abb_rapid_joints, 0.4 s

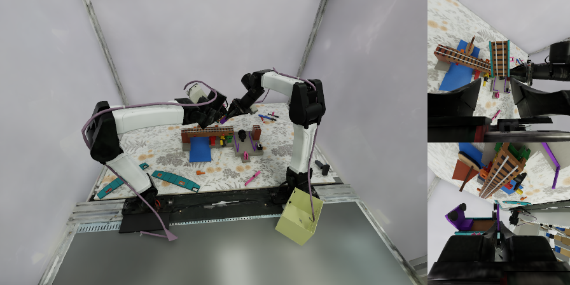R joints 19 107 96 -64 -33 80, 330 -54 202, 3 60 -80, -83 -44 -35, 5. L joints -62 80 67 -25 -50 -67, 278 19 254, 92 -9 -39, 15 -82 55, 75. Camera -381 67 707, 73 -6 -69, -8 -100 0
T_ROB_R: MoveAbsJ [19.1,107.3,96.5,-64.4,-33.2,80.1], vmax, fine, tool0;
T_ROB_R: g_MoveTo 4.8;
T_ROB_L: MoveAbsJ [-62.0,79.7,67.1,-24.9,-49.5,-67.1], vmax, fine, tool0;
T_ROB_L: g_MoveTo 75.0;

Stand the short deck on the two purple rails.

T_ROB_R: MoveAbsJ [20.2,106.4,92.6,-61.4,-38.2,89.0], vmax, fine, tool0;
T_ROB_R: g_MoveTo 0.0;
T_ROB_L: MoveAbsJ [-61.9,79.7,67.1,-24.9,-49.5,-67.1], vmax, fine, tool0;
T_ROB_L: g_MoveTo 76.2;
